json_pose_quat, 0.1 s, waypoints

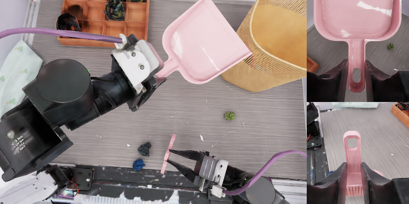R 117 -51 219, 26 96 -5, 97 -26 1, 22. L 291 -3 369, 58 -77 -28, -80 -60 -1, 25. Camera 161 -1 751, 18 1 -98, 7 -100 0
{"right": {"position": [0.117, -0.051, 0.219], "rotation": [0.417, -0.573, -0.443, -0.549], "gripper": 0.022}, "left": {"position": [0.291, -0.003, 0.369], "rotation": [0.265, 0.712, -0.362, 0.539], "gripper": 0.025}}

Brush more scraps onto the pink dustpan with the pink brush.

{"right": {"position": [0.117, -0.051, 0.218], "rotation": [0.418, -0.574, -0.444, -0.547], "gripper": 0.000}, "left": {"position": [0.278, 0.046, 0.319], "rotation": [0.269, 0.705, -0.451, 0.477], "gripper": 0.000}}
